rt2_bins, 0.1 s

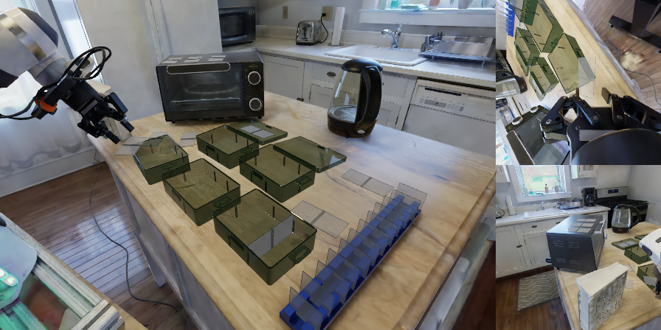R 381 88 77, 29 -50 -82, -43 69 -58, 58. Camera 9 -560 384, 71 45 -54, 52 -85 -4

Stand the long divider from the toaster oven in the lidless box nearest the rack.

0 128 128 126 116 121 129 112
